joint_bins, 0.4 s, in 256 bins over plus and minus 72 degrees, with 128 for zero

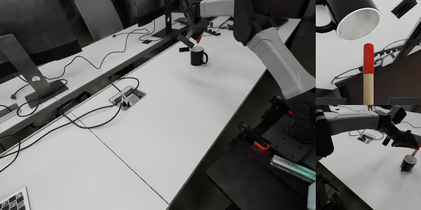R joints -10 148 139 -39 36 -115, 601 -244 232, 43 -67 -60, 89 19 42, 10. Camera -26 458 527, 66 -34 -67, -57 -81 -14

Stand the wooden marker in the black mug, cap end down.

128 128 129 127 127 128 0
